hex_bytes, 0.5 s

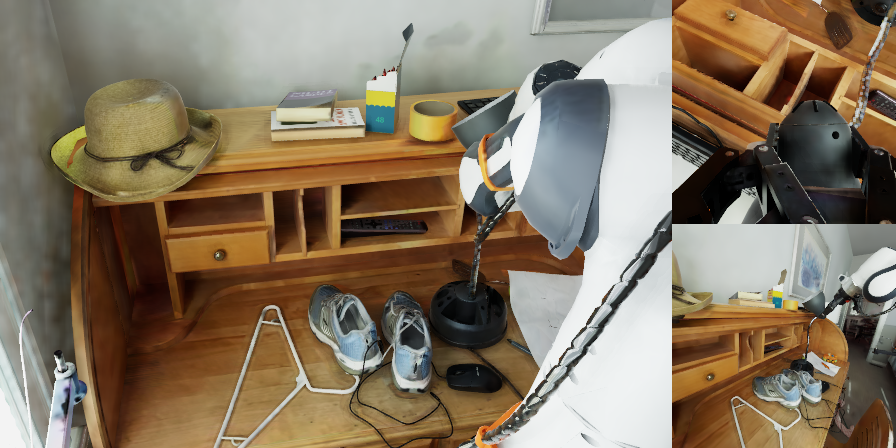R 320 494 958, 13 70 70, -87 42 -25, 53. Camera 908, 0 54 84, 100 0 0

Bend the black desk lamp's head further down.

78C8707E689887673DDBC
